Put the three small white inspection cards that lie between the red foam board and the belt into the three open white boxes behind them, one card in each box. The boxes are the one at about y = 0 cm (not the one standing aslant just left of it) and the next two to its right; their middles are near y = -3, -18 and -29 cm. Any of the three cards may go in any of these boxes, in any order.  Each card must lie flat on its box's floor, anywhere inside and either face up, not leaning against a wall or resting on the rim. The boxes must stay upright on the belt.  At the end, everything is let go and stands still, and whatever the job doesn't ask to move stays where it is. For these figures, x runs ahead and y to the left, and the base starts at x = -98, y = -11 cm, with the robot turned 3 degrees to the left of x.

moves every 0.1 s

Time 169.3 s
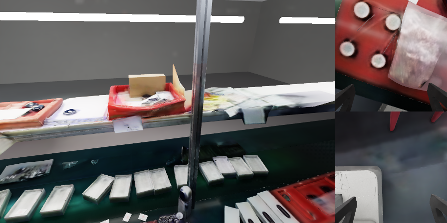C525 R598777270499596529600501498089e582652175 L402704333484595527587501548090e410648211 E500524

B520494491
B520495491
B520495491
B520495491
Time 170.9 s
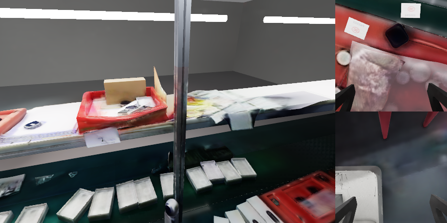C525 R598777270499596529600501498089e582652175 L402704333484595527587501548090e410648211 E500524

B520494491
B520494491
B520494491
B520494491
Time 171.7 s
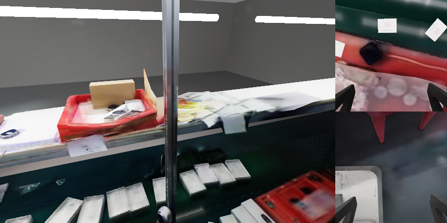C525 R598777270499596529600501498089e582652175 L402704333484595527587501548090e410648211 E500524

B520494491
B520494491
B520494491
B520495491
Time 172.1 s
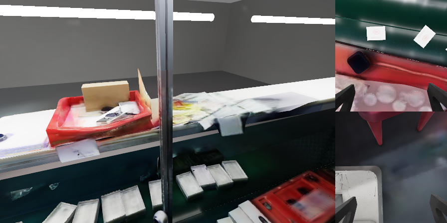C525 R598777270499596529600501498089e582652175 L402704333484595527587501548090e410648211 E500524

B520495491
B520495491
B519494491
B519494491
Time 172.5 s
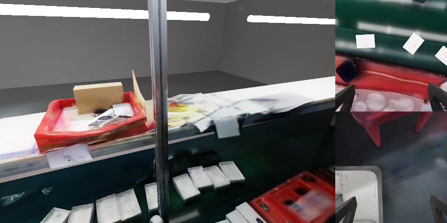C525 R598777270499596529600501498089e582652175 L402704333484595527587501548090e410648211 E500524

B519494491
B519494491
B520495491
B520495491
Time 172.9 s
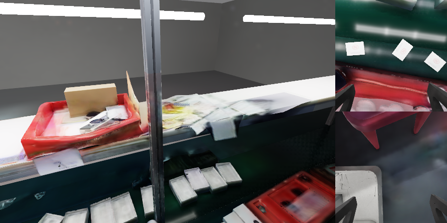C525 R598777270499596529600501498089e582652175 L402704333484595527587501548090e410648211 E500524

B520495491
B520495491
B520494491
B520494491
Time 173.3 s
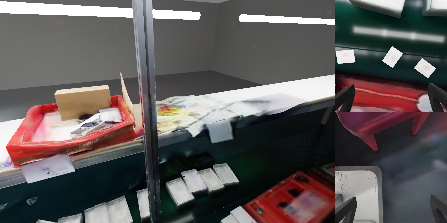C525 R598777270499596529600501498089e582652175 L402704333484595527587501548090e409648211 E500524

B515496494
B510497497
B505498499
hold
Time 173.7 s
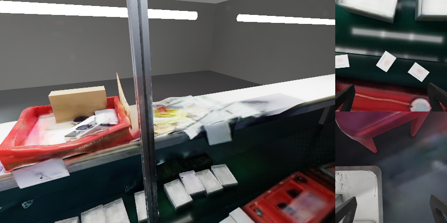C525 R598777270499596529600501498089e582652175 L402704333484595527587501548090e410648211 E501526

hold
hold
hold
E630635
E630635
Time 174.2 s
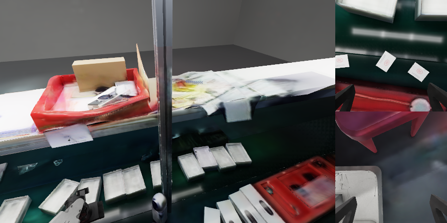C540 R602774248506596529597501476089e565649159 L426702354491595529596501527090e405645233 E509535

E596592
E530523
hold
hold
